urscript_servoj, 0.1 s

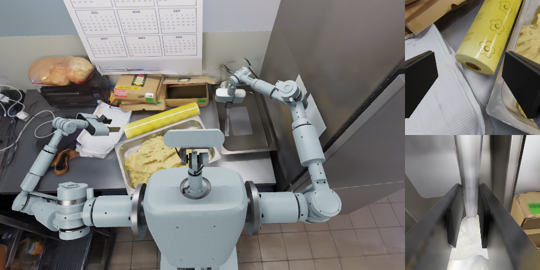R joints 27 92 -37 -39 111 58 -136, 715 -190 132, 29 -1 -96, 7 100 1, 16. L joints 33 40 -62 -98 -72 68 20, 551 457 171, 46 -46 -76, -70 -72 1, 70. Camera -198 -9 1271, 52 -2 -85, -2 -100 1
servoj([0.4672, 1.6072, -0.6477, -0.6887, 1.9355, 1.0091, -2.3720]) # right
rq_move(210) # right
servoj([0.5691, 0.7034, -1.0823, -1.7106, -1.2633, 1.1876, 0.3453]) # left
rq_move(52) # left

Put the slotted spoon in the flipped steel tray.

servoj([0.4636, 1.6082, -0.6512, -0.6588, 1.9410, 1.0021, -2.4232]) # right
rq_move(255) # right
rq_move(51) # left
